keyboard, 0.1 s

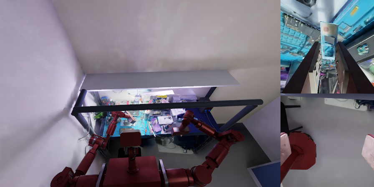R 354 1039 418, 1 100 1, 100 -1 8, 74. L -72 1129 651, 37 86 35, -61 -6 79, 13. Camera 1186, 0 73 68, 100 0 0

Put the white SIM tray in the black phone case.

L> a7 r1 w20 i1 q7 l2 x4
